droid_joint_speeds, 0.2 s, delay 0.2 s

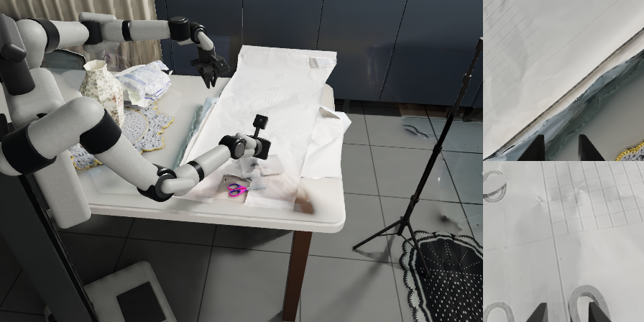R joints -21 4 -22 -71 5 29 -18, 640 -18 35, 66 48 -58, 59 -81 0, 19. L joints -56 40 -43 -92 -16 38 -89, 541 173 217, 0 -14 -99, -100 -7 1, 17. Camera 23 -939 985, 37 64 -68, 87 -50 0

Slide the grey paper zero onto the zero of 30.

[0.00, -0.03, 0.02, 0.08, -0.03, -0.06, -0.02, 0.78, 0.00, 0.00, 0.00, 0.00, 0.00, 0.00, 0.00, 0.80]
